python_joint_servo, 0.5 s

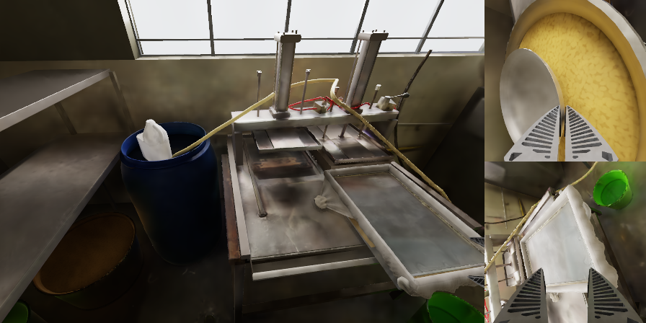R joints -130 -23 63 -147 156 11 -41, 292 -544 242, 67 -21 -72, -69 20 -70, 80. L joints 130 21 -63 -131 11 49 -32, 48 792 194, 19 65 -74, -21 -71 -68, 7. Base. Camera 54 25 712, 81 0 -59, 0 -100 0
right.servo_j([-2.270, -0.405, 1.092, -2.568, 2.717, 0.183, -0.716])
right.gripper.move(0.080)
left.servo_j([2.263, 0.358, -1.102, -2.294, 0.189, 0.849, -0.552])
left.gripper.move(0.007)
base.move(0.000, 0.000, 0.000)

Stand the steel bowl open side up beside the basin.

left.servo_j([2.268, 0.353, -1.117, -2.318, 0.192, 0.864, -0.559])
left.gripper.move(0.000)
